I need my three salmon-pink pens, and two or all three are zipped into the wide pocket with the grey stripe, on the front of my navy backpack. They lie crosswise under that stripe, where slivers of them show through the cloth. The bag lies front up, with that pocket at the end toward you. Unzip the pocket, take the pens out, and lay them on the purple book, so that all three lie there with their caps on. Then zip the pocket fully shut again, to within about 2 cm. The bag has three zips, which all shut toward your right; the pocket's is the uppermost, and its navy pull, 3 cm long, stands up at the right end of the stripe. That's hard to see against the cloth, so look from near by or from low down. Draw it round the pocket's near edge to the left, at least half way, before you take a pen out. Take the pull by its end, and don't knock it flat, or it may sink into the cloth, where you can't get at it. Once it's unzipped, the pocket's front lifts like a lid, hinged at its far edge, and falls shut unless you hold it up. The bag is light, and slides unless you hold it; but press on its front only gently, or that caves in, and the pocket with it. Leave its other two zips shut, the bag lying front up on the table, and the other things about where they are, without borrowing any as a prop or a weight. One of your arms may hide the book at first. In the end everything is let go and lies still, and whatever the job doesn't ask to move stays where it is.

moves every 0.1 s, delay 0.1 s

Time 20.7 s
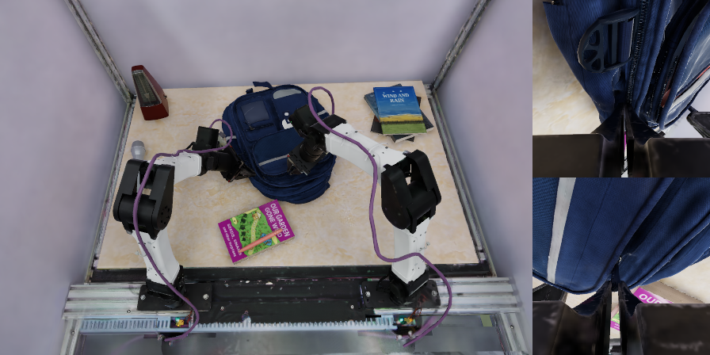C561 R511725378482596523566529431006 L482736384562571534562430535000

R468499496501498505495
R470499497501499505495
R472499499501499505495
R471499499501499504495
R471499500501499504495
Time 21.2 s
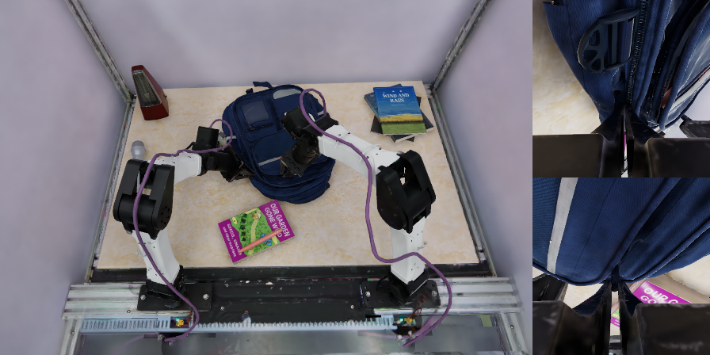C561 R506725376482596522569528433006 L482736384562571534562430535000

R474498500501500505495
R477498501501501505495
R481498502501501505495
R481498502501501505495
R481498502501501505495
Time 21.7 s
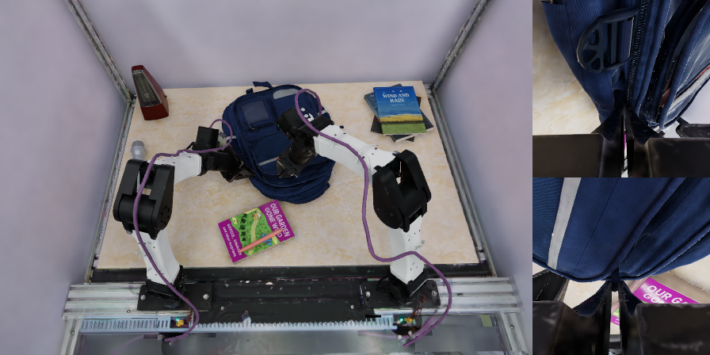C561 R504725376482596521569528434006 L482736384562571534561429535000

R481498502501501505495
R482498502501501505495
R486498503501501505495
R491497503501501504495
R494497504501501503495
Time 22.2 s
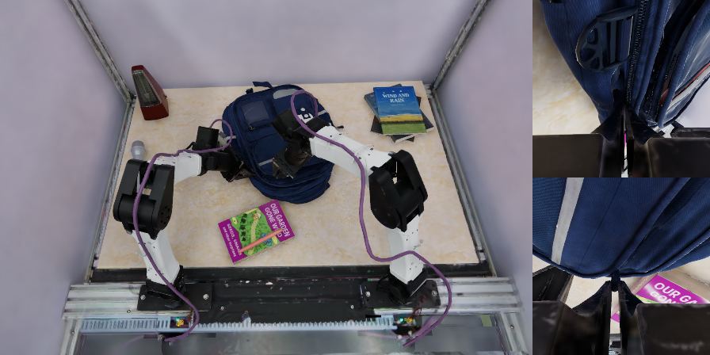C561 R501725376480596522568529433006 L482736384562571534561429535000

R496498503
R498498503
hold
hold
hold
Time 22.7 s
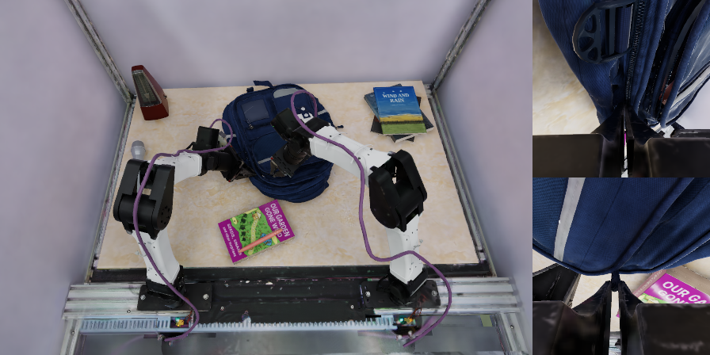C561 R499725376478595523567532433006 L482736384562570534561429535000

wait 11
R501500499500500500525 L492489499499500500519
R500500499499500500525 L484476498499500500519
R500501499500500500522 L478464496500500500517
R503502498 L475451496
R508493494 L480452497508505501500
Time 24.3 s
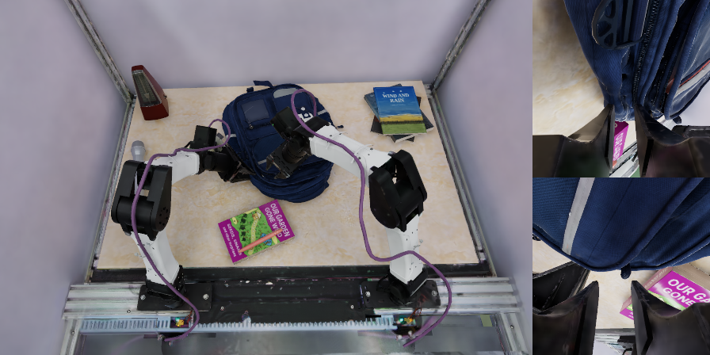C561 R498724377475594523566534434030 L478732382561572532561431539018

R513482491498501497500 L487462495511511503500
R525477492503502501500 L492476493514516506500
R536473494508503505500 L493484492516520507500
R549476497513505509500 L493484493518521508500
R554482504517505512500 L494479495521522508500
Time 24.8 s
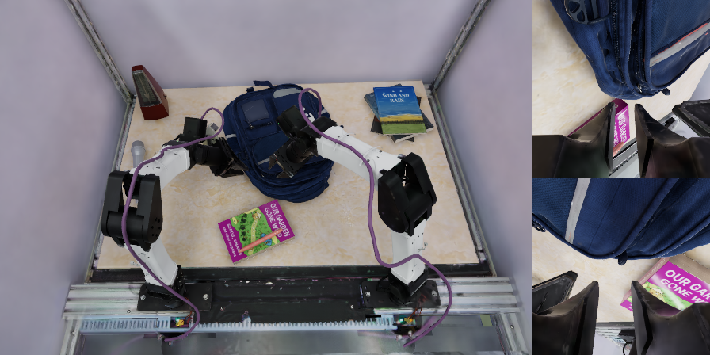C561 R504718375471592527563540433030 L475725380561572532570432521018

R539490507515503510500 L496478498518517506500
R534495509516502510500 L496478499518517506500
R532496509518501512500 L496480498519518506500
R528499504515500509500 L497482498516516505500
R535495508517502511500 L498481497518518506500
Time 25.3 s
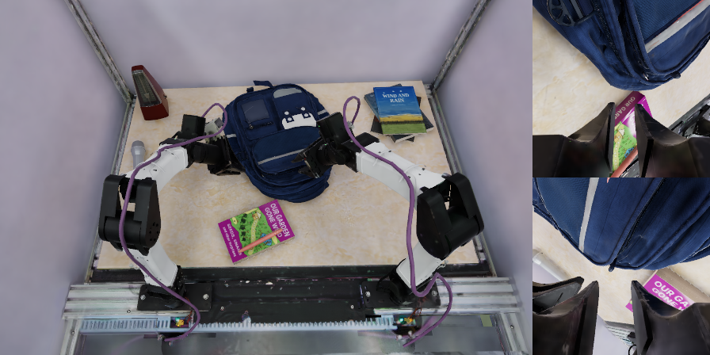C561 R520716377461581544550559437030 L473722379562572532577436496018

R534492513521502513500 L499480496519519507500
R537506513516500510500 L499479495521522508500
R538515516511500506500 L499477495523523508500
R528518519508497502500 L497478496523523509500
R521524514505496500500 L497479496522522509500
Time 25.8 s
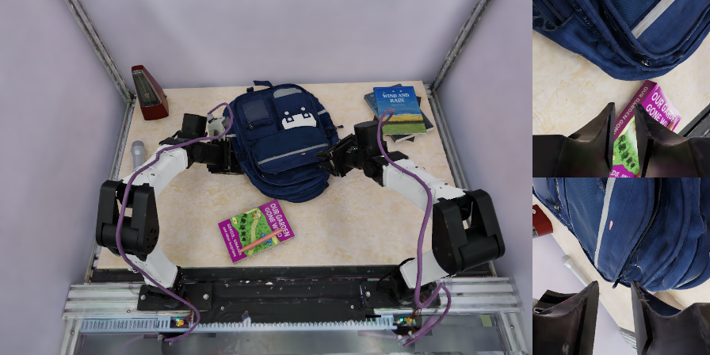C561 R534715385455566560538575446030 L473720377563571531578446468018

R514528504501496499500 L497482498518517507500
R508524496500496498500 L497483498519517507500
R503516493500497498500 L496483498520518508500
R502513492500497498500 L496482496522521509500
R503514492 L496483494522522510500
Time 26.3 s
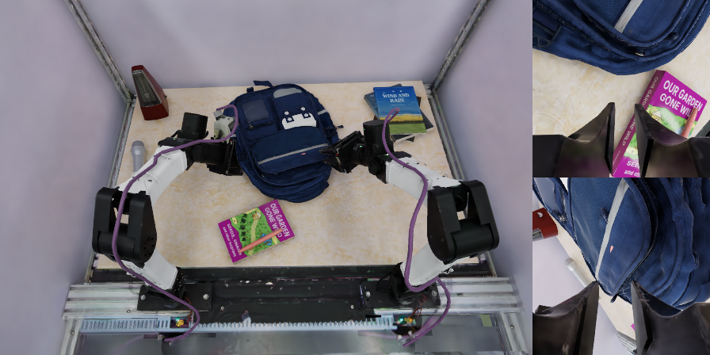C561 R536718388453564560539576449030 L473716376564570531572460444018

R503515491498498498500 L495484494522522511500
R504515491498499498500 L495485493522522511500
R504514492498499498500 L494486493522522511500
R503509495 L494487493522522511500
R502503499 L493489492521522511500
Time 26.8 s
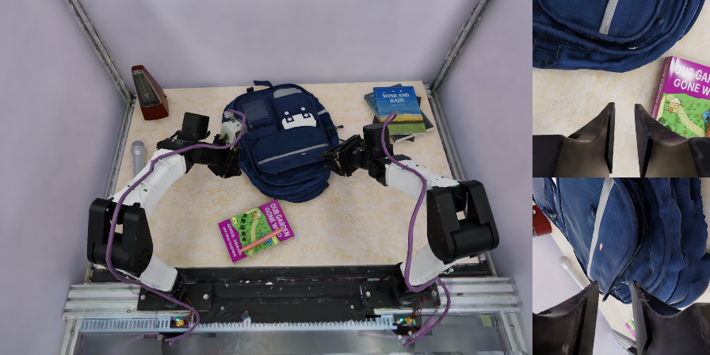C561 R537722386453566558541575448030 L473712374564569532558483420018

L494491491520522511500
L494495491515516509500
L494496491515516509500
L494495491515517510500
L494496492512514508500
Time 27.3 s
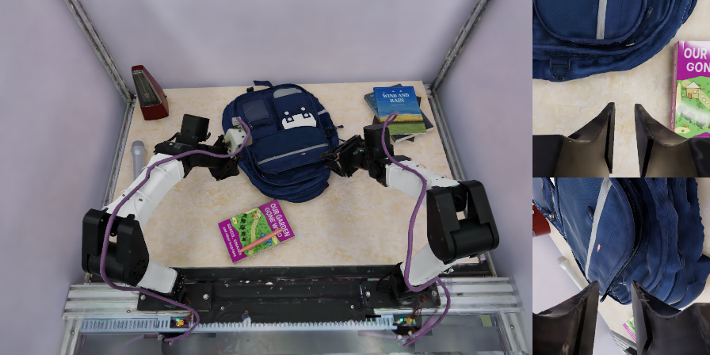C561 R537722386453566559541575449030 L472709372564569532541504409018

L495496494509510506500
L495498495505505504500
L495499495503503503500
L496500495502502502500
L496499495
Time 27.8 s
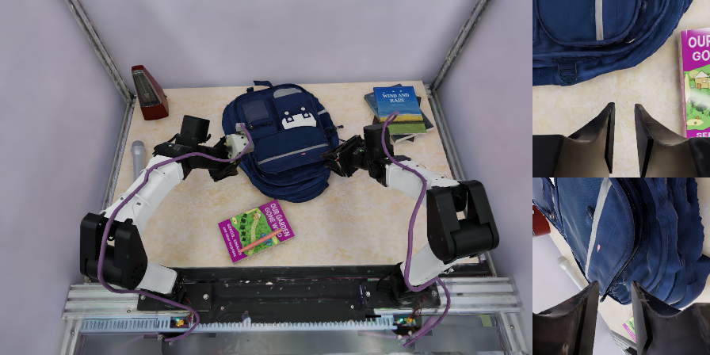C561 R537722386453566559541575449030 L472708372564570532533512406018

L497499496
L498499498
hold
L499502499
hold
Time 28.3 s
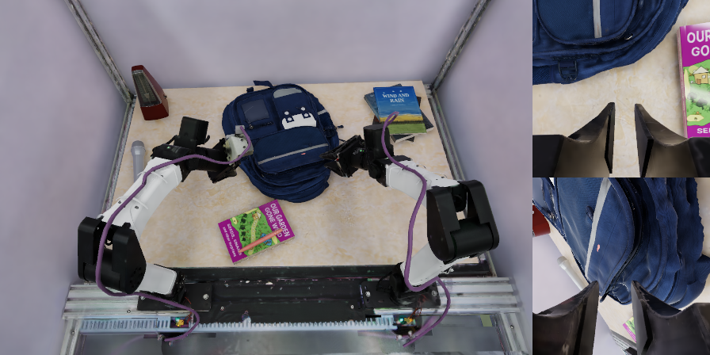C561 R537722386453566559541575449030 L471708371564570532532513406018

hold
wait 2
R499506502
R498512505
R496516507
R495516510
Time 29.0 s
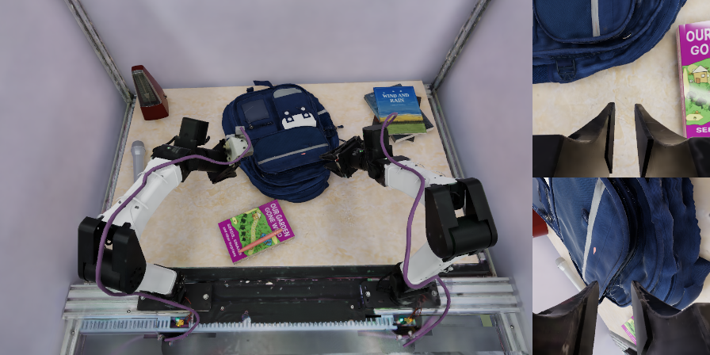C561 R537725387453567557542574447030 L471708370564570532532513406018

R493508513
R491501515
R490497516
R489497518
R491489516
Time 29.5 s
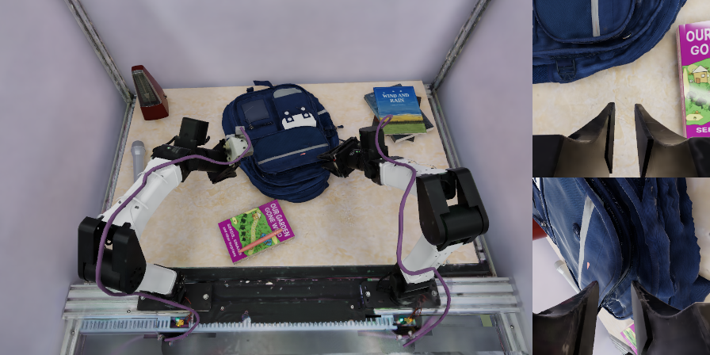C561 R536728390452566558540575448030 L471708370564570532532513406018

R492482513
R495474510
R496468511
R496460513 L513499506502500500500
R496454515 L526499510504500500500
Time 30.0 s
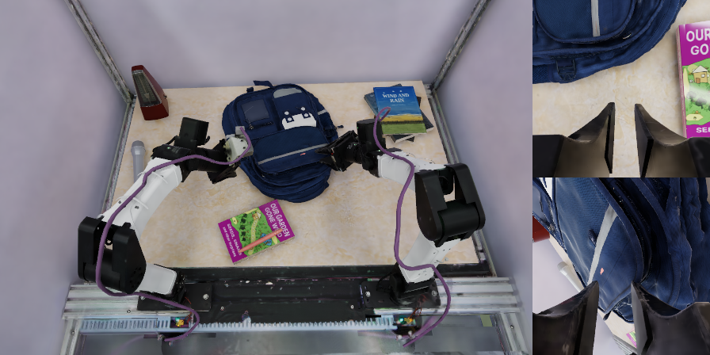C561 R535725393452568556541574446030 L471708370563571532532513406018

R496452517503501500500 L539499516506499500500
R496451520505501500500 L547500522507499500500
R497454520505501500500 L546499527508497500500
R497459519505501500500 L546495532510496500500
R497465519503501499500 L547491533511495499500
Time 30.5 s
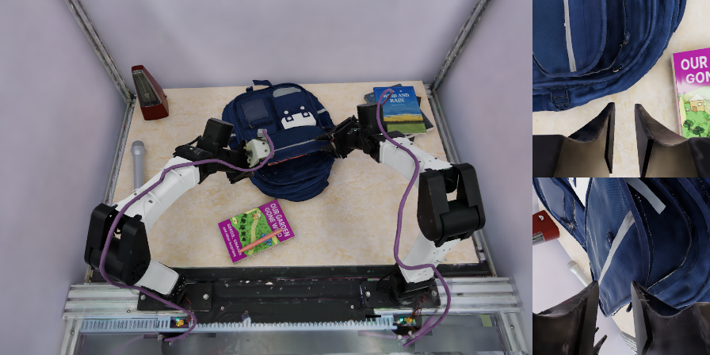C561 R533713399452567557541574447030 L486711373563571532528518406018

R497471518 L548490533511495498500
R497477518 L548491532511496498500
R497482516 L548492532511496498500
R497484514 L548492531511496498500
R498487511 L546498534511496497500
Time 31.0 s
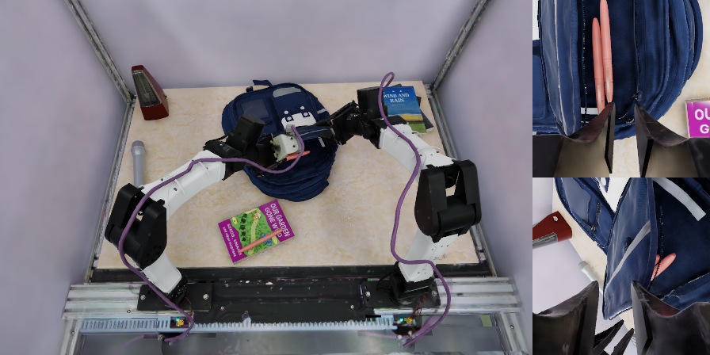C561 R532707405452567557541575447030 L503711380562568539528527408018

R499488508 L540502535511496496500
R499490505 L530503531509496496500
R499490504 L521505530508496496500
R499490505 L517503527508497495500
R499489505503501499500 L517502526508498494500
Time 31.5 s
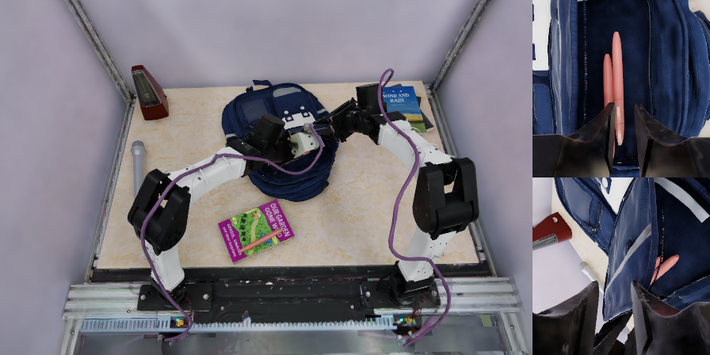C561 R532706405452567556541574446030 L512716388561566544530532410018

R499490505 L515503525507499494500
R500493504 L510504520505499496500
R500496502 L506504516503499497500
R500498500 L503503512502499498500
L501504511501499499500
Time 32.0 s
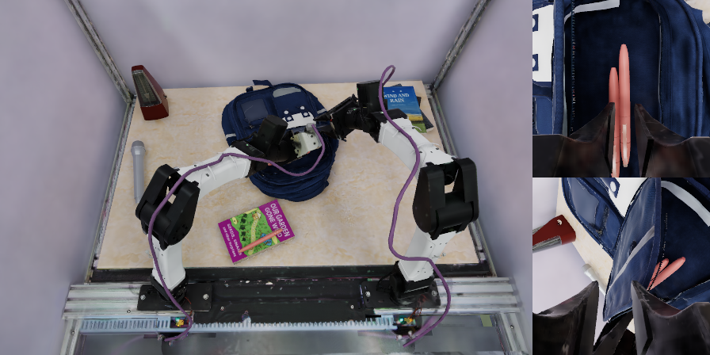C561 R532704407453566558541575448030 L514719391562564546531534411018

L500506511500499500500
L500509510
L501507509
L502504508
L503501508
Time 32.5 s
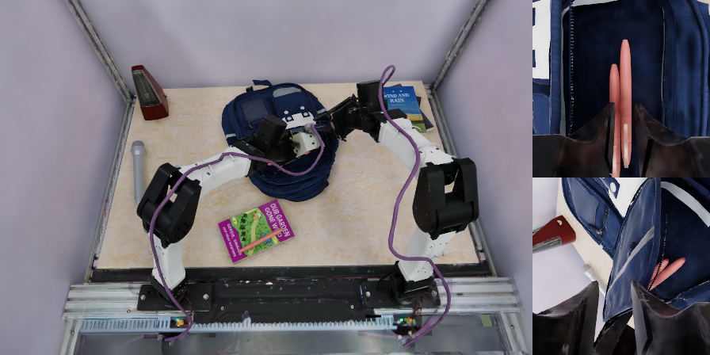C561 R532704407453566558541575448030 L513721391561565546531533411018

L503502508
L503502508
L503501508
L503500507
L503497507
L504493505
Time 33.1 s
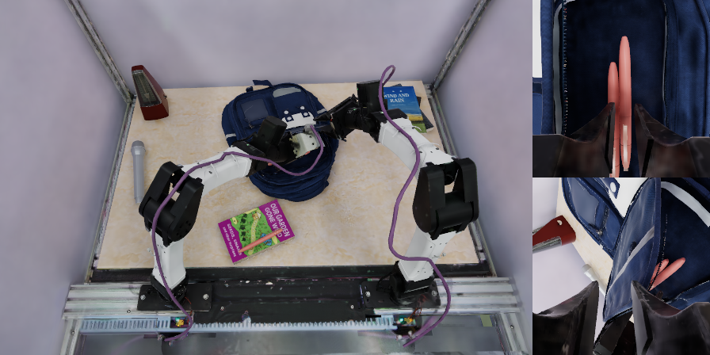C561 R532704407453566558541575448030 L513723392560566546532533411018

L504493504
L502496502
hold
hold
hold
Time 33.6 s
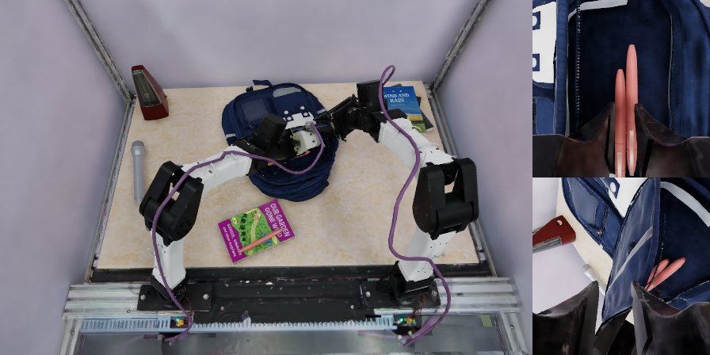C561 R532704407453566559541575448030 L514721393562563546532534411018

L499504499499500501500
L499507499498500501500
L499510499498500502500
L499512499497500502500
L499512499497500502500
L498511498497500502500
L498511498497500502500
L498511498497500502500
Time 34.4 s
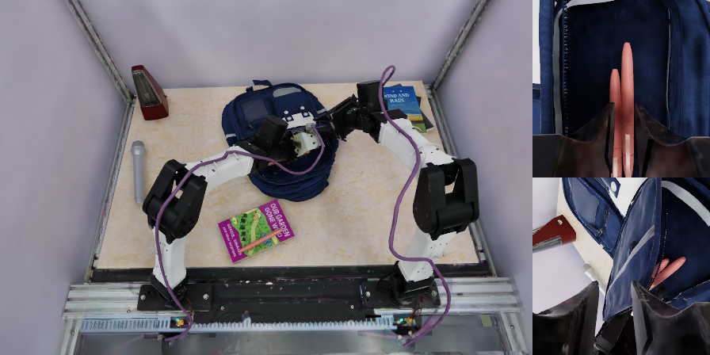C561 R532704407453566559541575448030 L514725393561565545531532411018

L497512498497500503500
L497513497497500503500
L497513497497500503500
L497513497497500503500
L497514497497500503500
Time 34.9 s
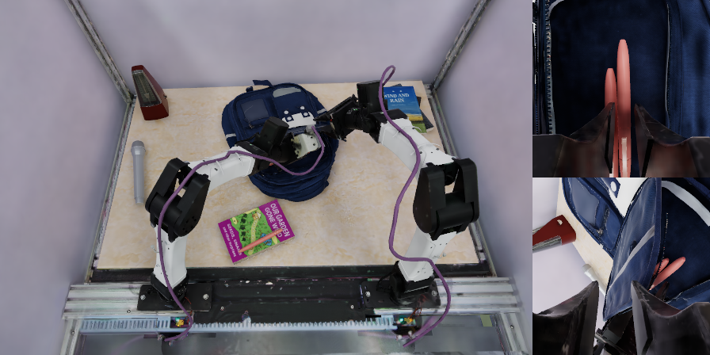C561 R532704407453566559541575448030 L514727393560567544531531410018

L496516496496500503500
L496516495496500503500
L500500500500500500500
L500500500
hold
